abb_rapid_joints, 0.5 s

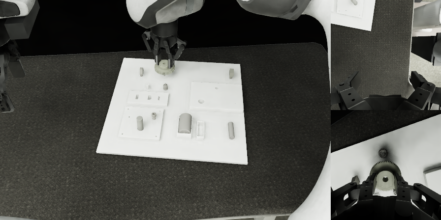R joints 7 41 12 -93 -11 132 9, 657 -38 70, -1 0 -100, -50 -87 0, 31. L joints 1 -40 1 -154 0 111 46, 323 255 296, -4 -1 -100, -100 -1 4, 85. Camera -124 14 706, 67 -4 -74, -8 -100 -1
T_ROB_R: MoveAbsJ [7.4,41.0,12.3,-92.6,-10.7,132.0,8.8], vmax, fine, tool0;
T_ROB_R: g_MoveTo 30.9;
T_ROB_L: MoveAbsJ [0.7,-39.9,0.7,-153.7,-0.4,111.4,45.9], vmax, fine, tool0;
T_ROB_L: g_MoveTo 84.9;

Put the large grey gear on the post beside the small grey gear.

T_ROB_R: MoveAbsJ [7.9,41.7,11.8,-91.5,-10.5,131.8,8.7], vmax, fine, tool0;
T_ROB_R: g_MoveTo 0.3;
